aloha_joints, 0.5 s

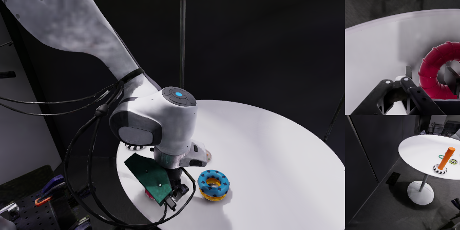R joints -17 18 -11 -138 24 149 -47, 421 -208 22, -1 17 -99, 1 99 17, 51. Camera 190 -492 494, 60 64 -48, 72 -69 -2
[-0.292, 0.310, -0.189, -2.404, 0.422, 2.596, -0.818, 0.58]

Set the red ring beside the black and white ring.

[-0.294, 0.335, -0.176, -2.387, 0.441, 2.605, -0.830, 0.57]
